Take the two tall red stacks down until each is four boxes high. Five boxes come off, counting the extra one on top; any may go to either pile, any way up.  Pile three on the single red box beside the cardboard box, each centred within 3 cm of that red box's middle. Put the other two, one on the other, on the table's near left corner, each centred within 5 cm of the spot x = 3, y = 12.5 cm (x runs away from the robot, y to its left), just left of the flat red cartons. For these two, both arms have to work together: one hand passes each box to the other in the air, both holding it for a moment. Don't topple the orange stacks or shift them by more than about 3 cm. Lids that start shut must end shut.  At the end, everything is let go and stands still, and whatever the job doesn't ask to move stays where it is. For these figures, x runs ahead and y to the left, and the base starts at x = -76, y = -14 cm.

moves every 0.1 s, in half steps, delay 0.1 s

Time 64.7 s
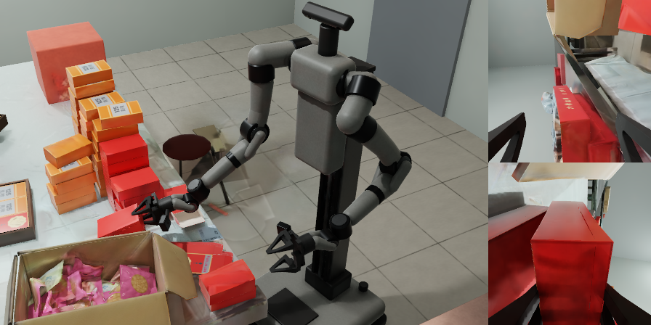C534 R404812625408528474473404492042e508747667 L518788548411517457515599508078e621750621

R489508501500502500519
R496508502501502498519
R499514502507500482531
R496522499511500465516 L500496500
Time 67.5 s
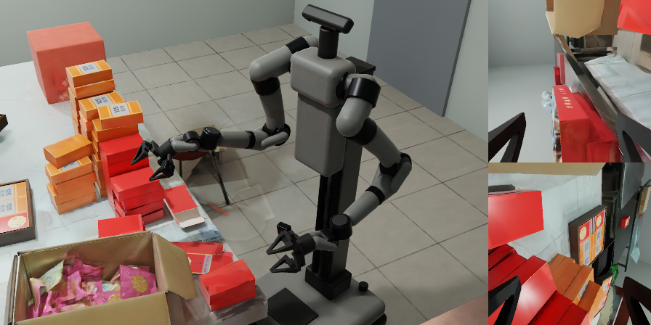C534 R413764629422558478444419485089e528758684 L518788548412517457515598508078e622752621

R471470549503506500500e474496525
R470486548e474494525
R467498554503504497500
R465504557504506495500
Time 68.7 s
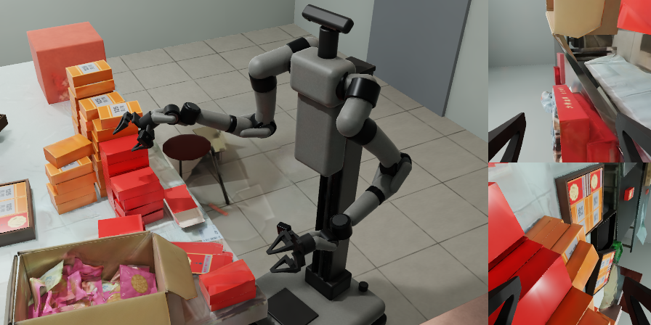C534 R393755662421560487441420491089e516755691 L518788548412517457515598508078e622752621

R466504549
R469504545501504498500
R476504532
R486504517
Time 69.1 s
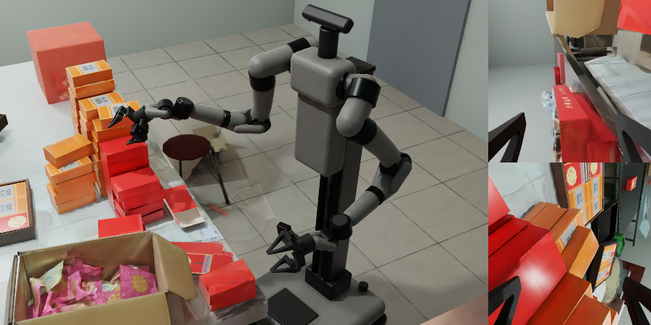C534 R387755672421560490440420493089e512753694 L518788548412517457515598508078e622752621

R489504516501502498500
R489508516
R487506521
R489504516501502498500
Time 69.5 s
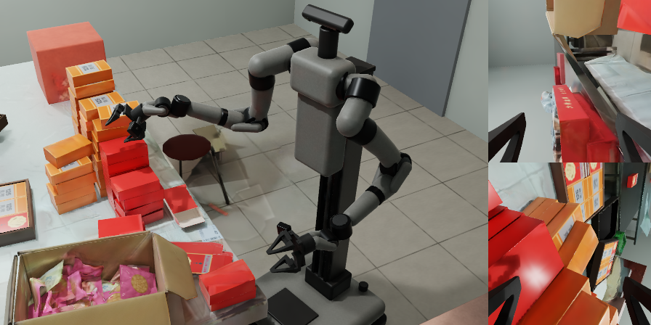C534 R385755675421560490440420493089e510752695 L518788548412517457515598508078e622752621

R490506515
R490506515
R491506516
R492504512
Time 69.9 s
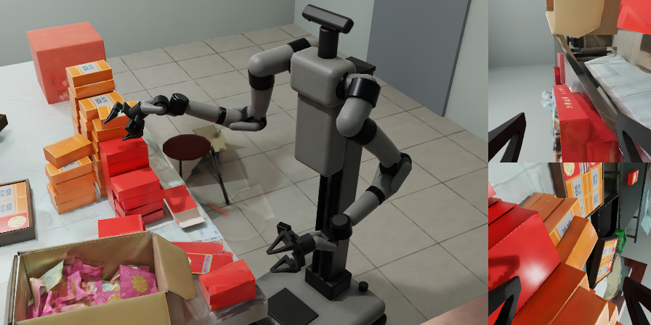C534 R383755678421560491440420494089e509751696 L518788548412517457515598508078e622752621

R495506509
R497506503
R499508502
R499508502
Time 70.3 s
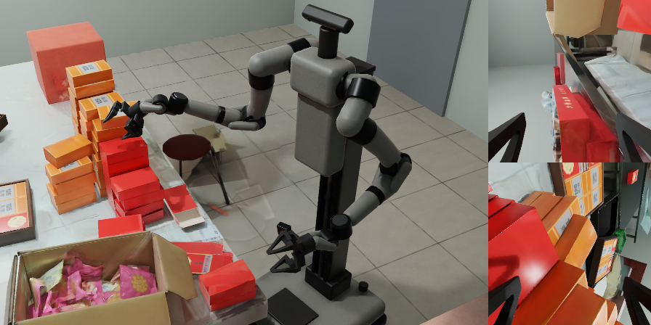C534 R382755679421560491440420494089e508750696 L518788548412517457515598508078e622752621

R499508502
R500508503
R500504500
R500504500
R500504500
R500504500
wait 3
R478506492501502496500
R456510484502502491500
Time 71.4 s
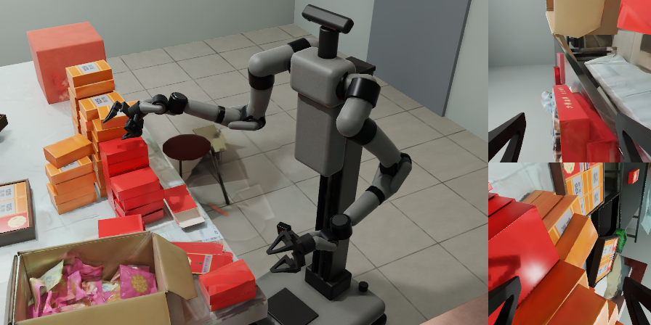C534 R381755679421561492439421494089e507750696 L518788548412517457515598508078e622752621

R444504476502500491500
R442498482502500491500
R442500485502502491500
R443502480502500491500
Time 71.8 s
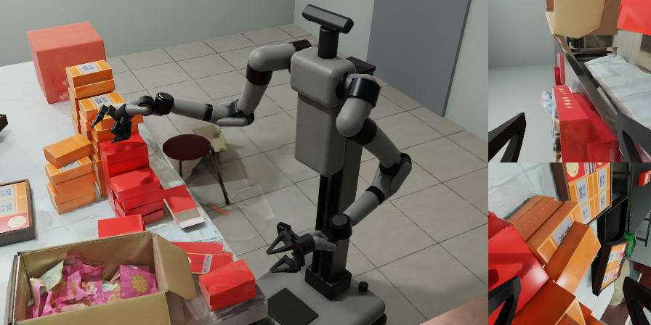C534 R371758675426567491433426494089e496743693 L518788548412517457515598508078e622752621

R443502480504500493500
R442500482502500494500
R453516484501500496500
R465530486503500497500
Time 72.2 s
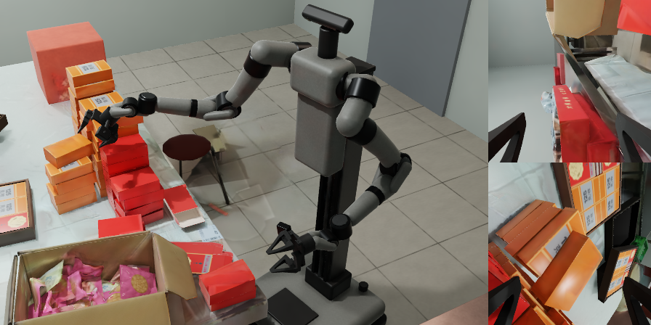C534 R360760672431572492428431494089e485733688 L518788548412517457515598508078e622752621

R484546491
R495558496
R515538507
R532516512
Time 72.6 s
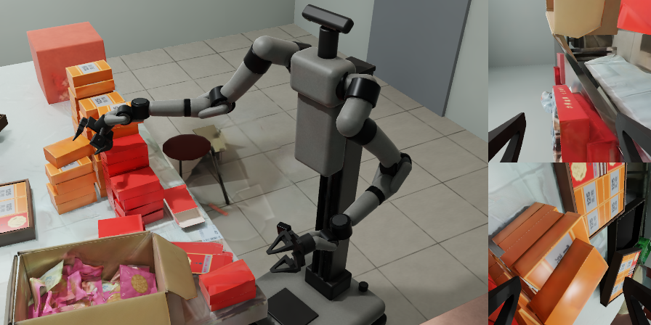C534 R357768671431572493428431493089e481728686 L518788548412517457515598508078e622752621

R543510518
R545518525
R546522526e541542535
R546522526e541538535
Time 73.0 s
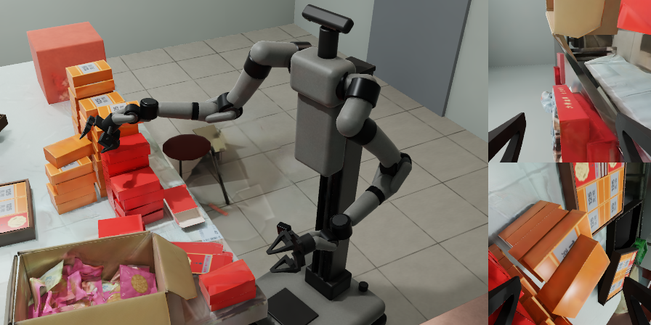C534 R363766672430571492430430492089e488736690 L518788548412517457515598508078e622752621

R540496521
R535472512
R532458509499502502500
R532450509498500509500
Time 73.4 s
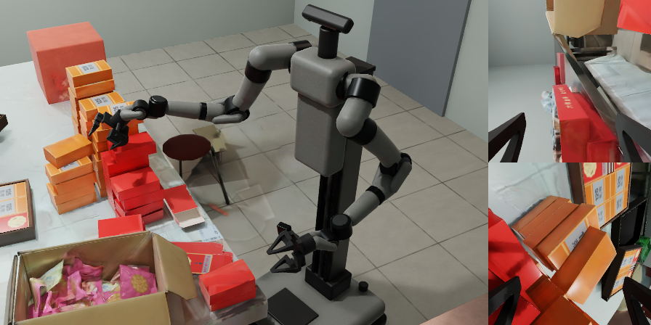C534 R370763675431572493428431491089e494741695 L519788548412517456515598508078e622752622

R544470516494496519500
R557496525493492526500
R563516531492492530500
R563516531492492530500
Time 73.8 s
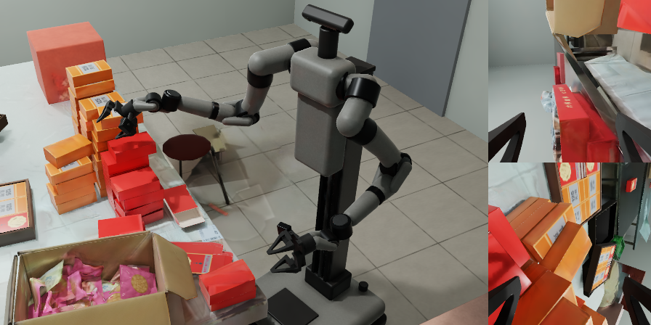C534 R378753677420559487442419491089e505747700 L519788548412517456515598508078e622752622

R562512529492490530500e588530536
R560504528493490533500e583522535
R560504531494490534500
R560506531493492533500
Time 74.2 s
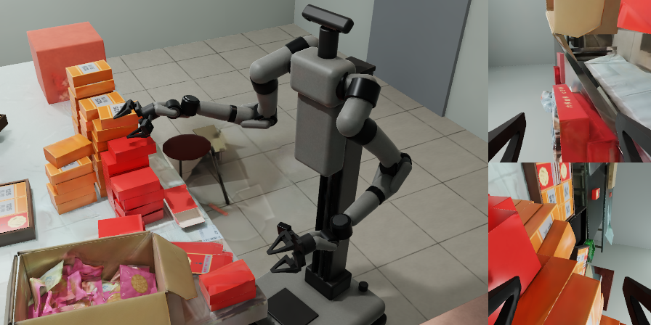C534 R390754683410537478464407492089e521753706 L519788548412517456515598508078e622752622

R562508532492492530500
R562506532492490528500
R561510537493492523500
R559514535494492519500
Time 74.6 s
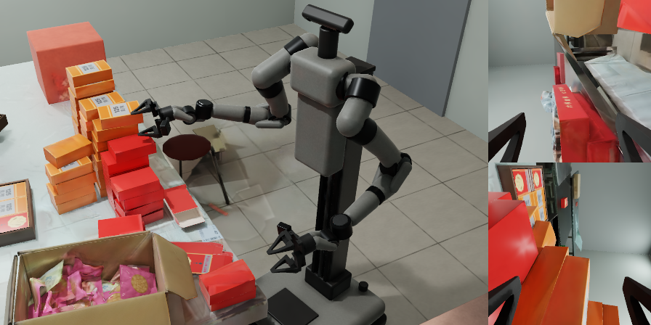C534 R401753688406515469486401495089e534754710 L519788548412517456515598508078e622752622

R559520535497492513493
R558518537497492510493
R555526537496492507492
R552532537496494507500
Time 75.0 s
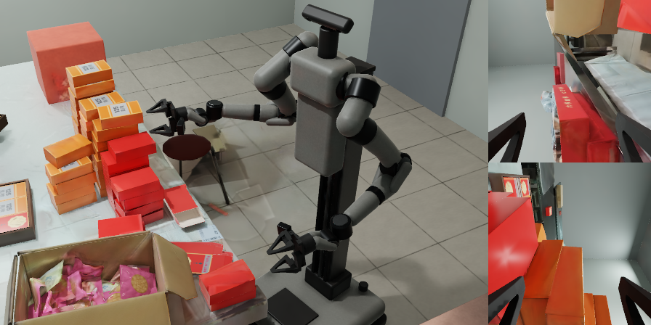C534 R413755693408504462497400498081e543753713 L519788548412517456515598508078e622752622

R532548530
R513562522500500503500e497512479
R503566508e486516470
R497552500
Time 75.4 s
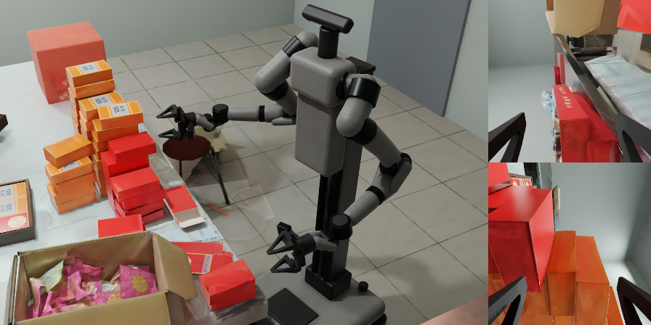C534 R419765700408501461499400499079e546753714 L519788548412517456515598508078e622752622

R496540499
R497524497
R500522497e490510478
R498522499e490512475
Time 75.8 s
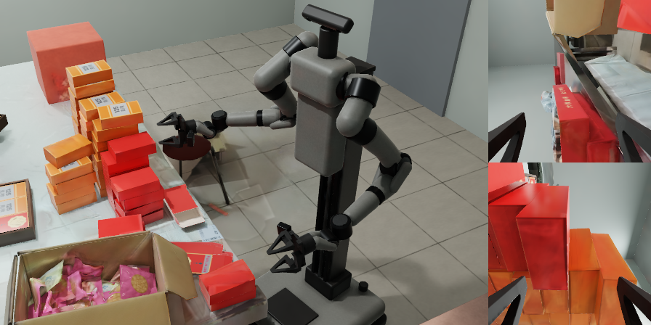C534 R418772700408501460499400500079e544754711 L519788548412517456515598508078e622752622

R498522506
R499518507
R500516503
R500518500
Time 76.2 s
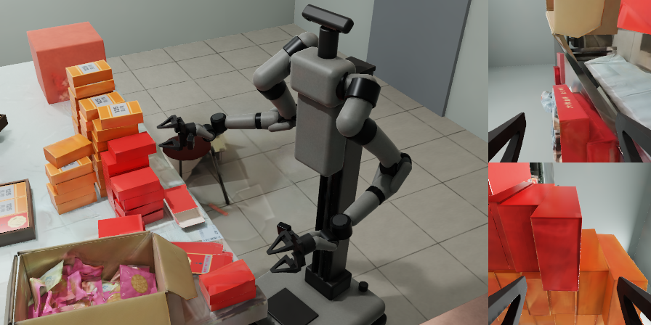C534 R418775701408500461500400500079e542755708 L519788548412517457515598508078e622752622

R500520497e490508481
R500518494e491508479
R499508502
R500502506
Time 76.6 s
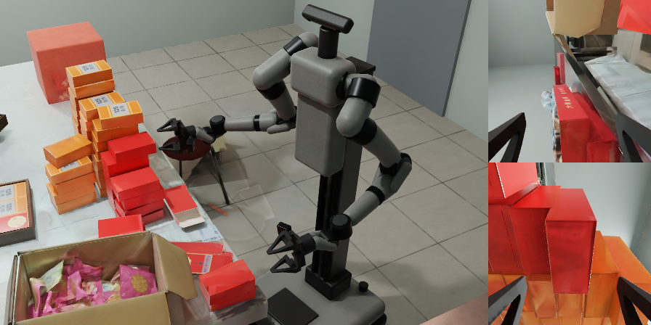C534 R418778700408500460499400500079e540756706 L519788548412517457515598508078e622752622

R502502504
hold
hold
hold
hold
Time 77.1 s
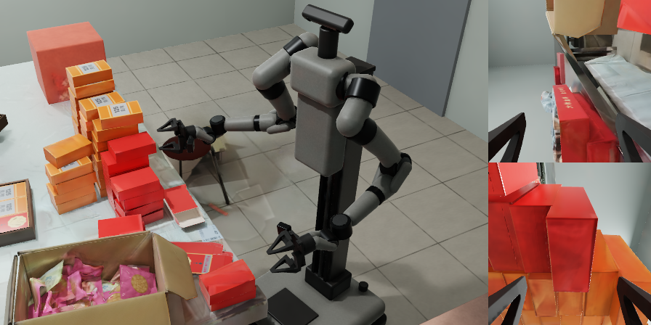C534 R418778700408501460500400500079e540756706 L519788548412517457515598508078e622752622

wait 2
R484502491500498500495
R470502482500498500495
R458498475500498500493
R458498469
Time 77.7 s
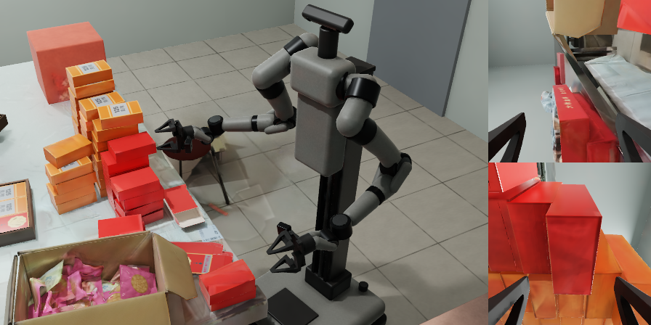C534 R414777698408500460500400500072e536756705 L518788548412517457515598508078e622752622

R457500474500498500494
R460504473
R474502481501498498460
R491502489501498498460
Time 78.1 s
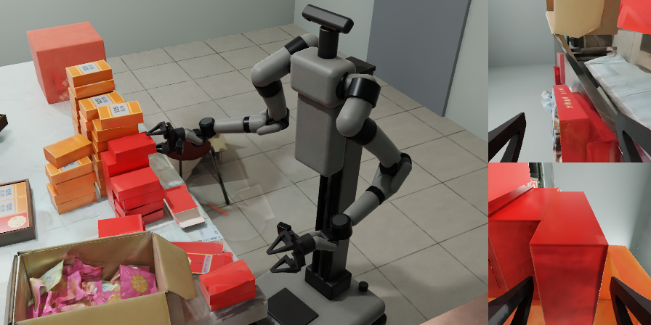C534 R407777695409500459500400500059e531755704 L519788548412517457515598508078e622752622

R497506497501500498460
R498504496498500499460
R498504496500500497461
R500504497500500500461
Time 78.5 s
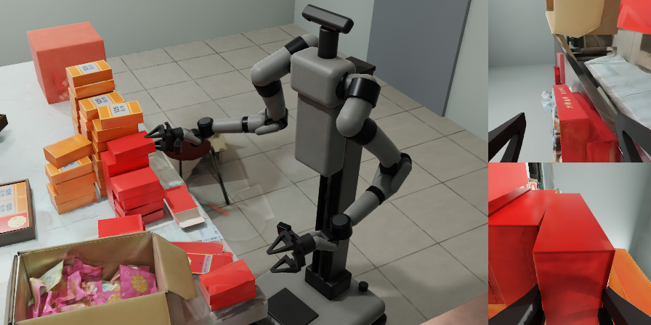C534 R406777694409500459500400500040e529755704 L519788548412517457515598508078e622752622

R498506499
R505480488
R513456479
R517456459500502497490
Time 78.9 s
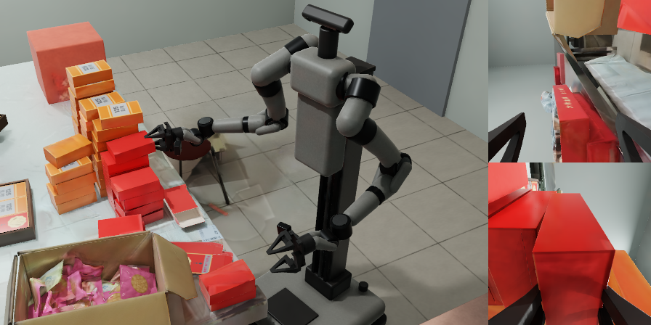C534 R406775692409502459499400498039e531756703 L518788548412517457515598508078e622752622

R513472454500506497490
R511494441500508494490
R510502433501506496490
R509500434500508497490
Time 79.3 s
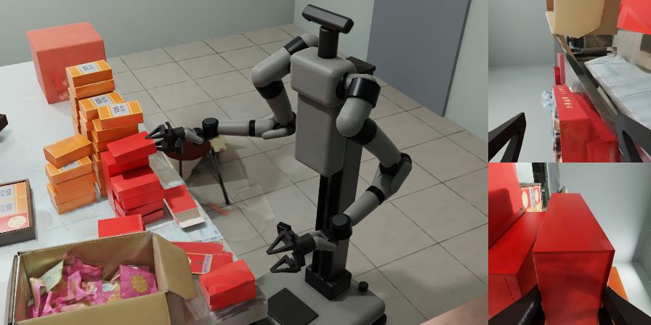C534 R409772682408506462495400497039e538758697 L518788548412517457515598508078e622752621

R506500437500508497490
R508500433501508496490
R508500436503508497490
R506496463e510504485 Le500502500
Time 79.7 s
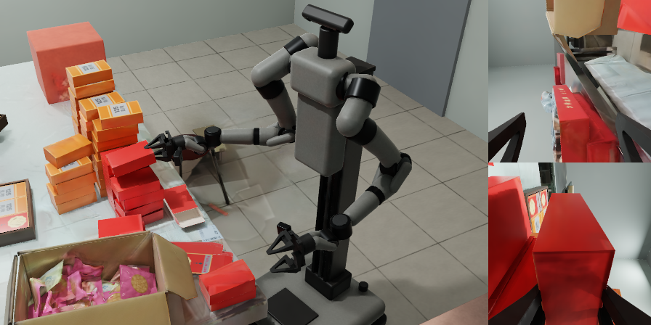C534 R411773668406510467490401496039e541759689 L518788548412517457515598508078e622752621

R504498464501504498490
R501496480e503502503 Le500502500
R502496483e500502516 Le500502500
R502496476500504500490
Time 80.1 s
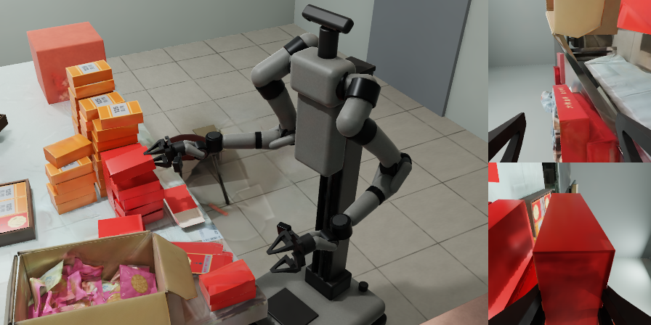C534 R411773661406513469488401495040e543759686 L519788548412517456515598508078e622752622

R502494476e502502504 Le500502500
R508498451498502499490
R500494479e499502502 Le500502500
R504496459501502498490
